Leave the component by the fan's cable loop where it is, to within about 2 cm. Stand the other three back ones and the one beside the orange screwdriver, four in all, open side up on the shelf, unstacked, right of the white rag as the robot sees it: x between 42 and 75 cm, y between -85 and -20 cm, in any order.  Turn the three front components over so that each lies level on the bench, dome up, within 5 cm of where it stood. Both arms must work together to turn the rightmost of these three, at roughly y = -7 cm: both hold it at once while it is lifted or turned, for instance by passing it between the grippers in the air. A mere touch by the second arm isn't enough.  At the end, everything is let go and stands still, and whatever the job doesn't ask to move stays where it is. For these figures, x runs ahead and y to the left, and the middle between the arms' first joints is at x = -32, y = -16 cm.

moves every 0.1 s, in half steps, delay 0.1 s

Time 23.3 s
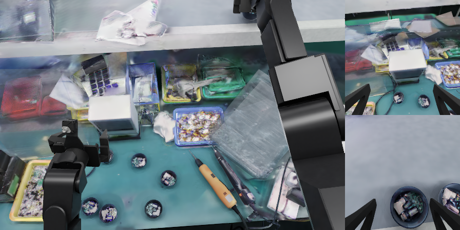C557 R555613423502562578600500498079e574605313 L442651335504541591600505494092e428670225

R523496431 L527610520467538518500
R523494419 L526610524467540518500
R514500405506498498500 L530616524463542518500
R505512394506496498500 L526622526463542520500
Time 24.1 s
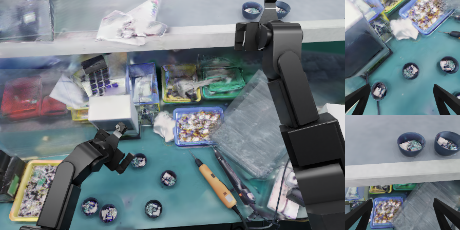C557 R553620391497562578600501503090e586632296 L458693342535580549573509432092e412660247

R455594423502482498500 L511588515473526512500
R447604424502480498500 L509574511477520511500
R443610424500480498500 L514552505484514507500
R439610426498480498500 L512534505488508505500
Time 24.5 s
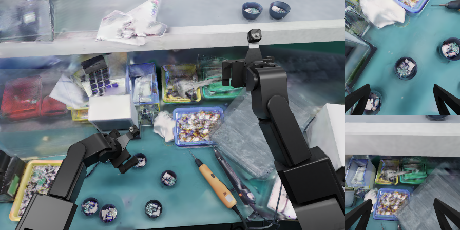C557 R544637377489560580599501513091e588645283 L460708345536589528558502419092e413654262

R437608426498478498500 L504516502494504504500
R433610423498478500500 L502508502
R429614421496478500500 L504502500
R431612423496478500500 L506500500
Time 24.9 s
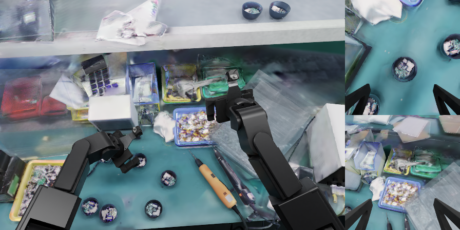C557 R534654366480558579597499525091e588654271 L461711345535591524556500417092e414652265

R435608426496480500500 L506500502
R439612426496480500500 L506500502
R437620424496480498500 L504500502
R441630420494480496500
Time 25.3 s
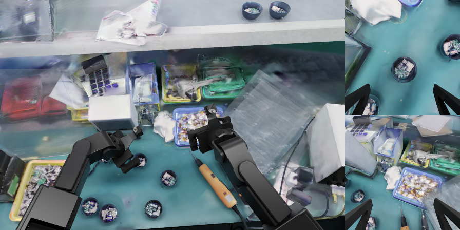C557 R519672353466556576592501540091e586661260 L461711345535591523556500417092e414652265

R439628420492480497500
R443626422492482495500
R449616428494482496500
R452610431494484496500
